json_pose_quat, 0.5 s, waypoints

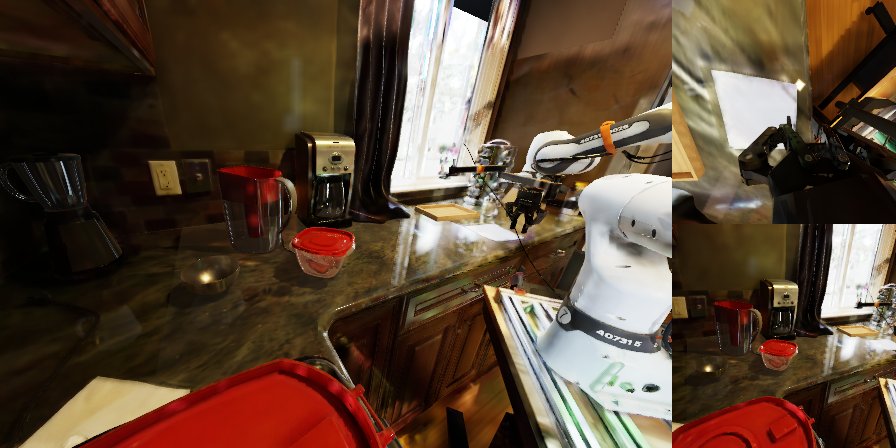R 501 -15 50, -2 -2 -100, -78 -62 3, 37. Camera -507 377 362, 88 31 -37, 35 -94 4
{"arm": {"position": [0.501, -0.015, 0.050], "rotation": [0.012, 0.900, -0.435, -0.007], "gripper": 0.037}}

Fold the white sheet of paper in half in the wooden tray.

{"arm": {"position": [0.499, -0.005, 0.012], "rotation": [-0.003, 0.897, -0.442, -0.002]}}
